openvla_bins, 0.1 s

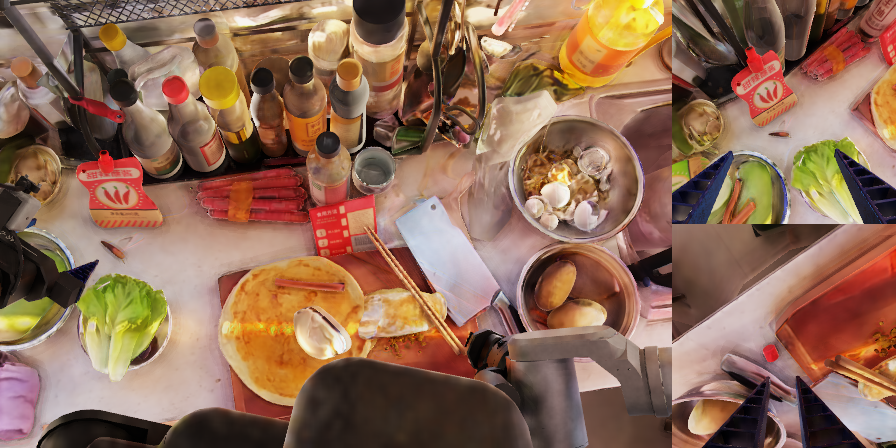R 236 185 1014, 3 11 99, -92 -38 7, 28. L -365 25 914, 31 -28 91, 84 52 -13, 103. Camera 1096, 0 -22 -98

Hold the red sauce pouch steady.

129 129 129 129 128 125 67 128 128 128 128 128 128 255
